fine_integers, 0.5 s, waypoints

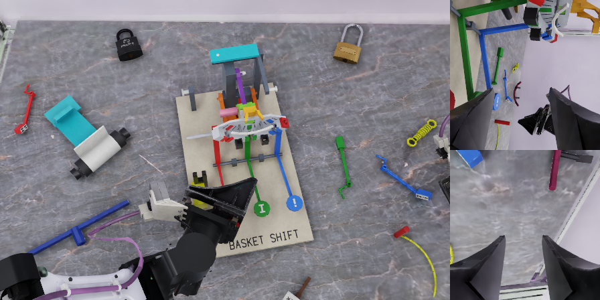R 246 -447 73, 33 -19 -92, 33 -90 30, 40. L 264 -18 141, 92 -34 -21, 15 -17 97, 60. Camera 5 6 868, 42 1 -91, 0 -100 -1
24608,-44694,7323,28011,5567,4329,4010,26381,-1816,14134,15987,9873,9358,5999

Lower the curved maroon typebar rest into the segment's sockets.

27656,-46512,8102,26116,5252,7544,4044,26391,-1810,14153,15973,9884,9359,5995
